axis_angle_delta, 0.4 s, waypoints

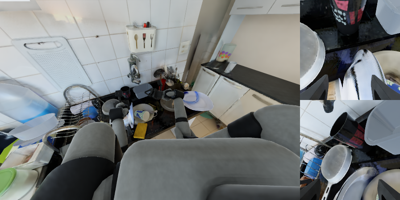R 581 90 156, 46 85 -25, 46 -47 -75, 61. L 503 276 127, 81 12 -57, 15 -99 1, 45. Base. Camera 62 59 609, 70 2 -72, -1 -100 -4

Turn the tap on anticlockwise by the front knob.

right position: 5.2 5.1 6.9; rotation: 0.70 0.46 -0.54 22.2; gripper: 6.2
left position: 0.0 0.0 0.0; rotation: -0.15 0.89 -0.42 0.1; gripper: 4.6
base: 0.0 0.0 0.0
